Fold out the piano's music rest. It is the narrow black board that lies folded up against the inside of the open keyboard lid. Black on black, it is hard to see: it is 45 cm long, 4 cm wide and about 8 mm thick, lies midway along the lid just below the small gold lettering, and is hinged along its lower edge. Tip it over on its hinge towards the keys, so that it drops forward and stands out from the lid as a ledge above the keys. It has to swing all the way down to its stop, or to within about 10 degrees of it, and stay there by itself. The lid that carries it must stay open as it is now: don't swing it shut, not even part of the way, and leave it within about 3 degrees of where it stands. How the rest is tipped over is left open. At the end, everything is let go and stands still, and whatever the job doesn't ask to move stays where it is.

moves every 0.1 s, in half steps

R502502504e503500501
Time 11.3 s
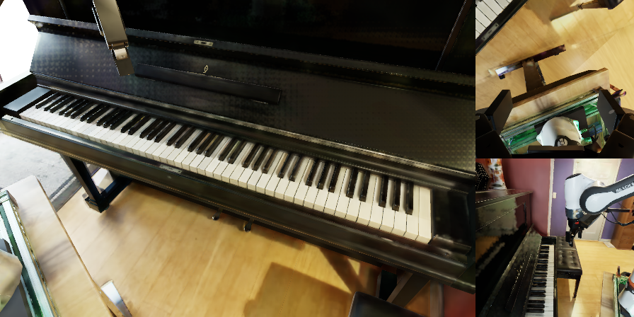C544 R452560362508596475541473413088e363463299

R506508517504496498500e509498505
R515516537508490498500e520494511
R523526564512484497500e532492518
R529536588516478497500e547490527
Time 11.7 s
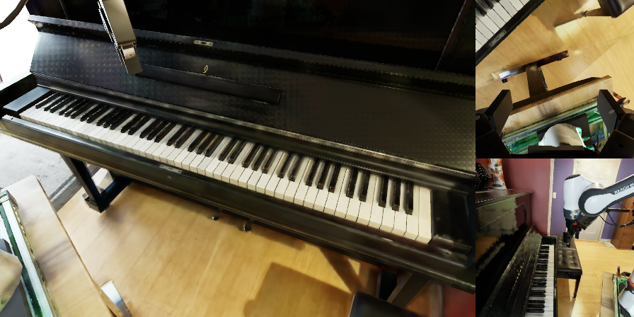C544 R454562368511597479545476414088e366462301

R532544609521472497500e560488534
R534550627525468497500e570490543
R534554643529466496500e579492552
R533558654531464497500e585494560
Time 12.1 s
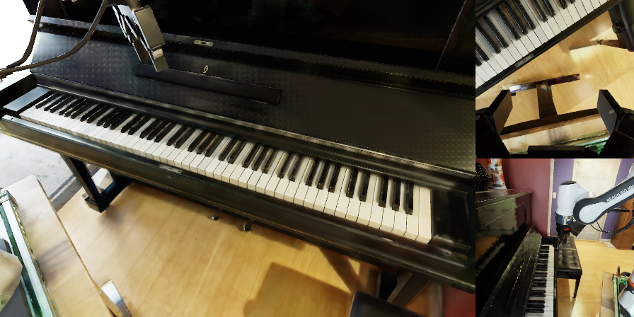C544 R458568383517598491556483419088e372461305

R528560663531462497500e589500569
R522562668532462494500e590504577
R516562671534462493500e589512585
R510564667533464491500e585518591
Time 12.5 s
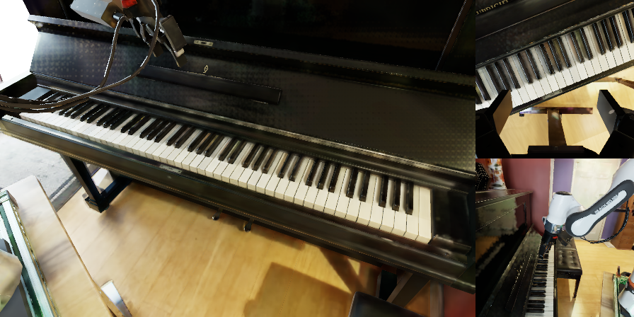C544 R460578410522596515572495430088e385462316

R505562660533464490500e580524593
R499560652533466490500e574530596
R495556643532468488500e567536595
R491552629531470486500e560540593
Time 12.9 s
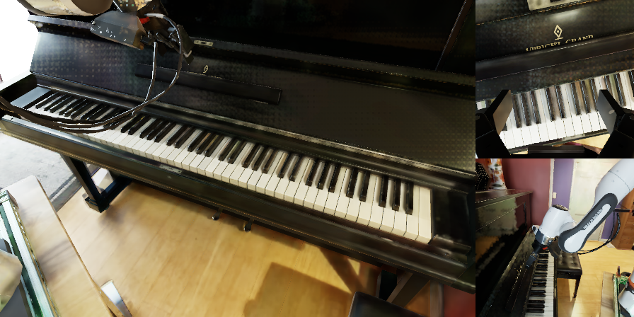C544 R458587432523591535582501443088e395465328

R490548617528472485500e550542589
R487544602526476486500e543544584
R490538588524478485500e535542576
R490530575520482486500e526540567
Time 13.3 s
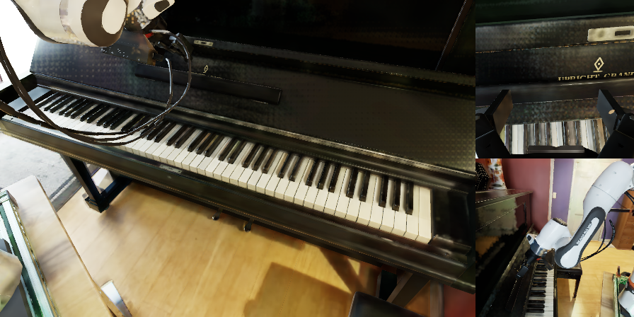C544 R454594446524583550589502455088e401471340

R494524560516486486500e521536556
R497516547513490490500e514528544
R502508534509492491500e508520532
R508502523506496493500e505514520
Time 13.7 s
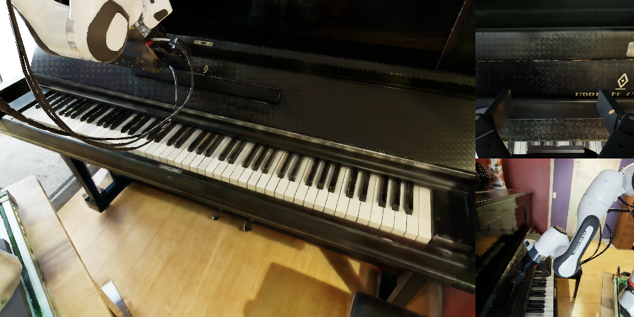C544 R452597452524579556591501459088e403474346

R510498513504496494500
R509494511
R507494510
R508494507
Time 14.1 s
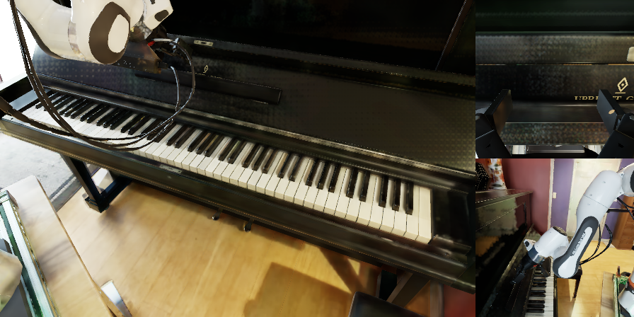C544 R453597452524578557591501460088e404475346

R507496506
R504498505
hold
hold
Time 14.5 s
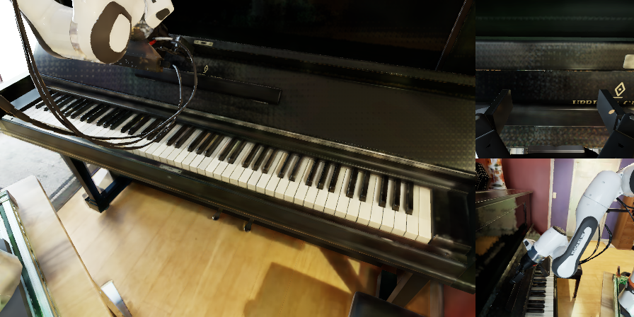C544 R453597453525578558592500460088e404475347

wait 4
R501504502
R502510505
R503510507
R507514510
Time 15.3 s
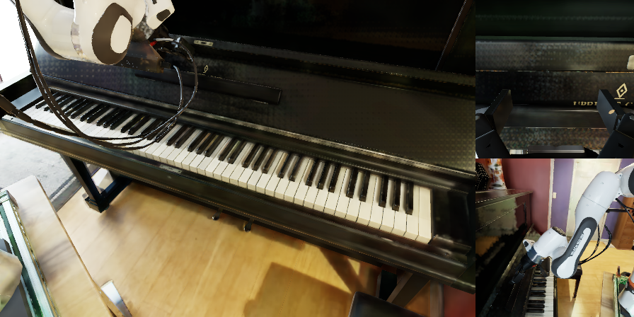C544 R454598454525578558592500461088e404476348

R508514512
R507512510
R505512511
R505514511
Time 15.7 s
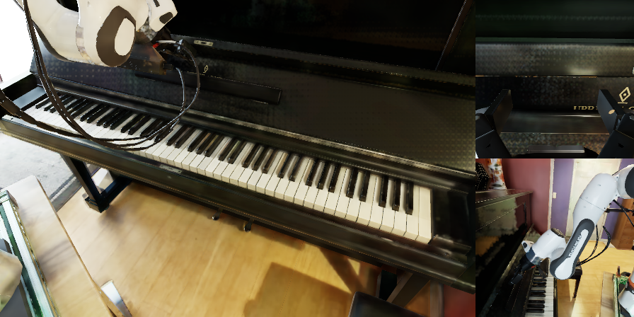C544 R454599455525578558592500461088e405477349

R504512509
R504512509
R503510507
R503510507
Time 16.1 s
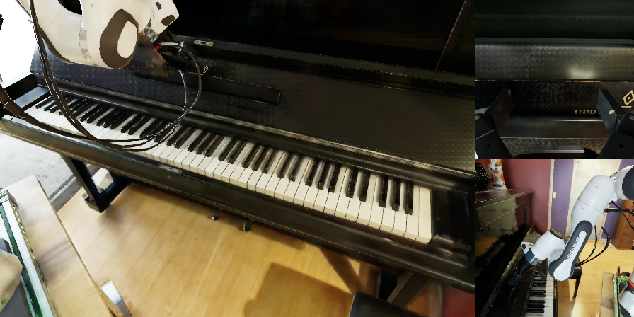C544 R455601456525578558592500461088e406479351

R503510507
R503510507
R504510509
R504510509
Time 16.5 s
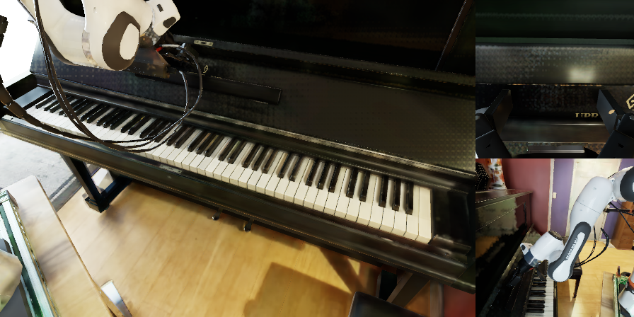C544 R455603457525578558592500461088e406480352

R504510509
R504512509
R500500500
hold
R499500498
hold
R500510500
R500522500
R500522500
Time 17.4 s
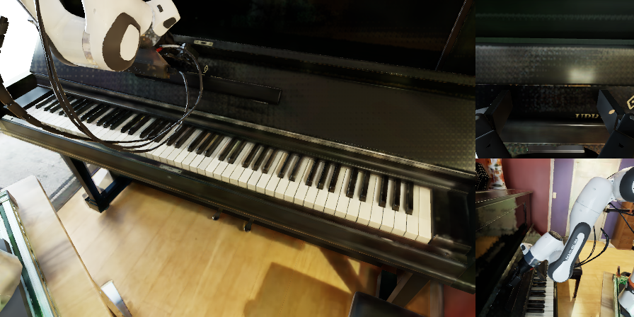C544 R455603457525577558592500461088e406480352

R498528496
R497532493
R497532493
R495538489
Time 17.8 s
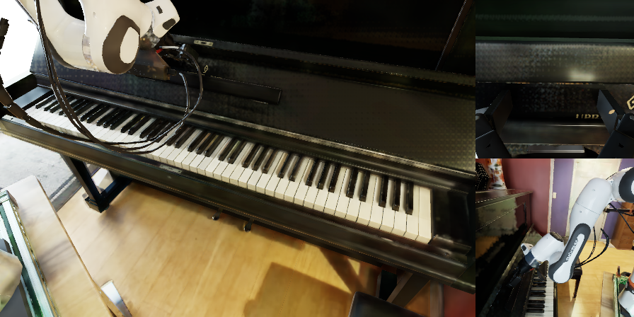C544 R455603457526576559592499461088e407480353

R493542485
R493544484
R491548480495500502500
R490550478493502503500
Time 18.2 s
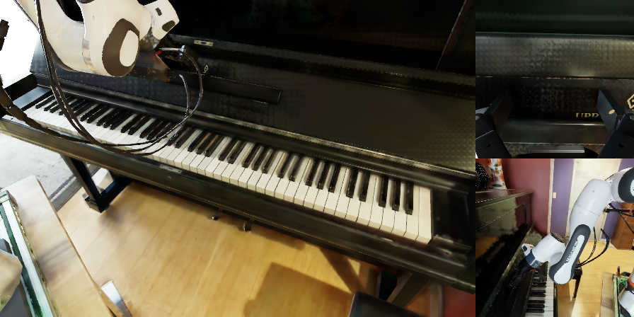C544 R455603456526575560592499461088e407481353

R490550478494502505500
R489548481494502505500
R491544484494502505500
R492542486494502505500
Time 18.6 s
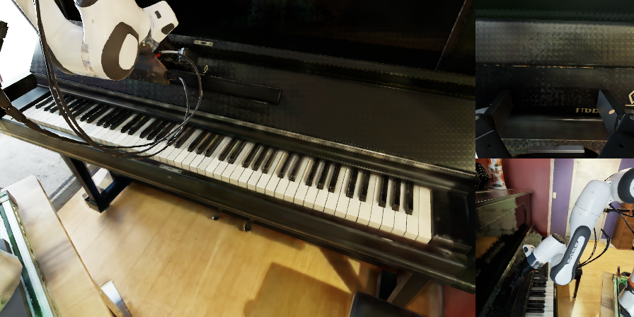C544 R455604455526575560592499462088e407481354

R492542486494502505500
R492542486494502505500
R492542486494502505500
R492542488494502505500
R492542488492502506500
R492540486492502506500
R491538484492502506500
R490538483492502506500
R489536481492502506500
R488536479492502506500
R487536477492502506500
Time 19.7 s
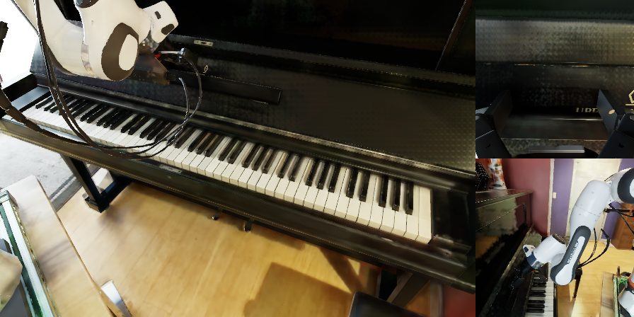C544 R455604455526575561592499462088e407481354

R487536475492502506500
R488532475494502505500
R487528471494502505500
R484522465494502505500
R481518458494502505500
R478514453494502505500
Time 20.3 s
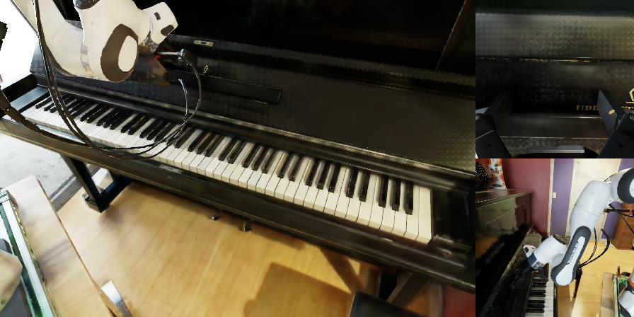C544 R454605455526575561592499462088e407481354

R475512445492502506500
R473512440492502506500
R469512433492502506500
R468514429492502506500
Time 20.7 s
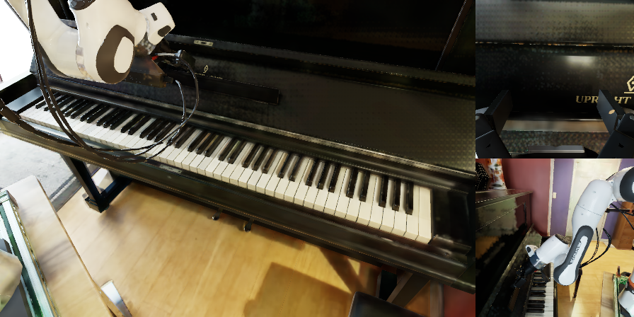C544 R453605451526576560592499462088e406480352

R469508428492502506500
R475490436
R475466436
R474450433
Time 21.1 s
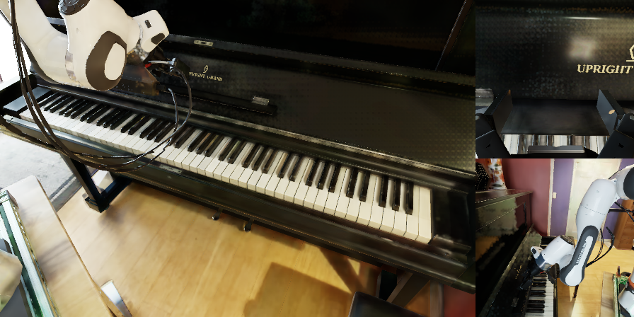C544 R450607445525577558592499461088e405478350

R469430422
R465418413
R469434428
R474456444
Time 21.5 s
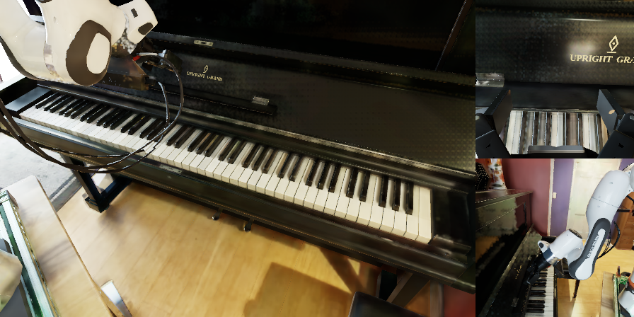C544 R447597437526576560593498462088e401471341

R480478461496504506500
R483492473496504506500
R487498477496504506500
R492496482497504503500
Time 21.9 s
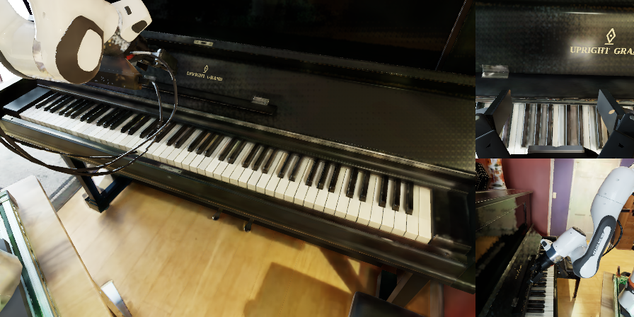C544 R445596434525577559592499462088e399469337

R495496489
R498494495
hold
hold
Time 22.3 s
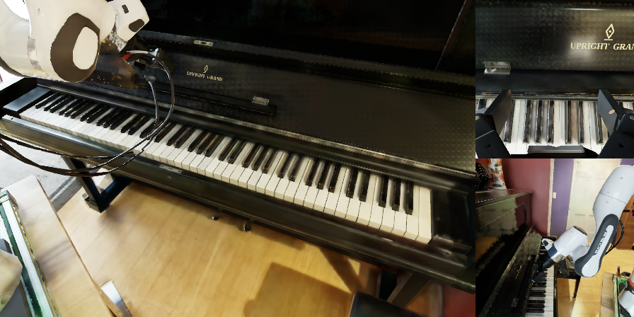C544 R445595433525578558592499461088e398468335

hold
R503502503
R502504504
R502504504
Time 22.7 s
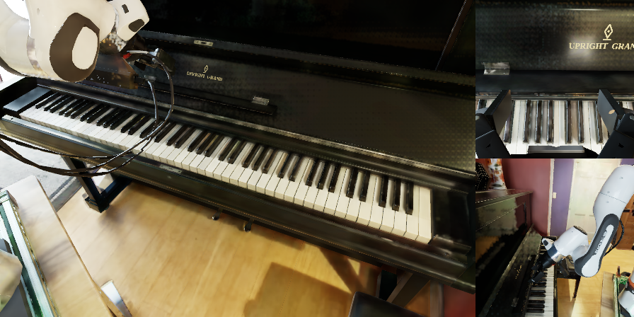C544 R445595433525578558592500460088e398468335

R502504504
R502504504
R501504502
R501504502
R501504502
R502502504
R502502504
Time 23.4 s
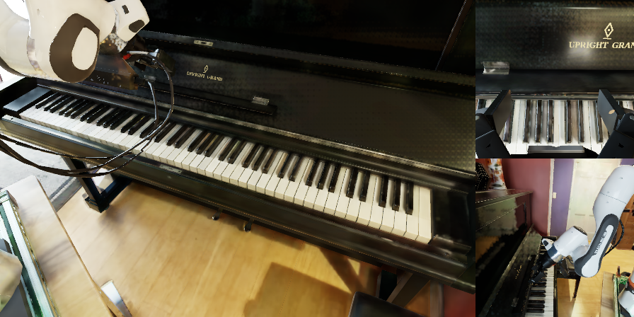C544 R445595433525578558592500460088e398468335

R502500504
R502498504
R502498504
R502498504
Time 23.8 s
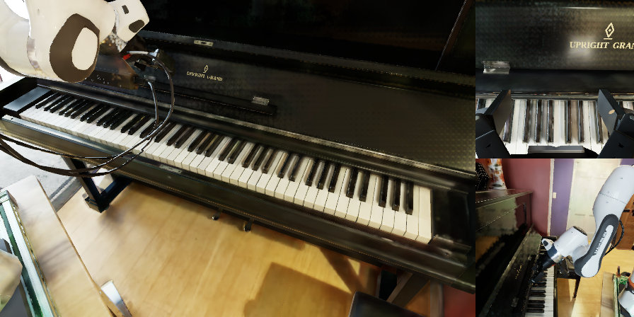C544 R445595433525578558592499461088e398468335

R502498504
hold
hold
hold
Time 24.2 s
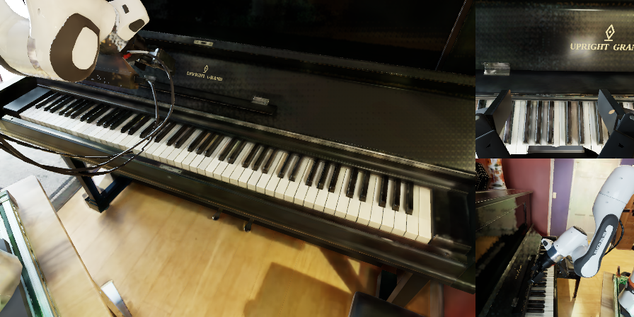C544 R445595433525578558592499461088e398468335

hold
hold
hold
hold
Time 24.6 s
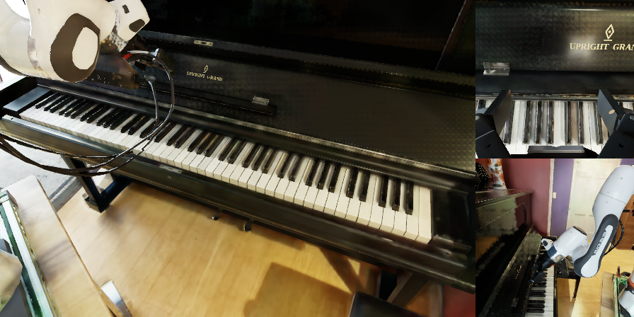C544 R445595433525578558592499461088e398468335

hold
hold
hold
hold
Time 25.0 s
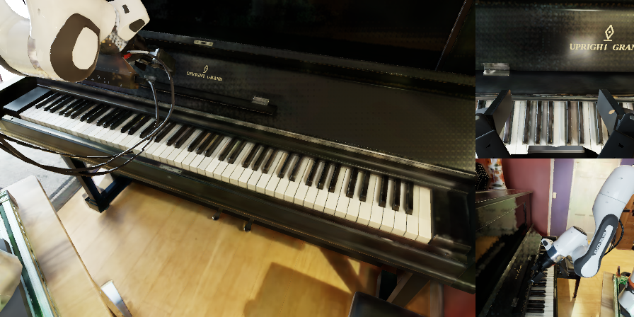C544 R445595433525578558592499461088e398468335

done
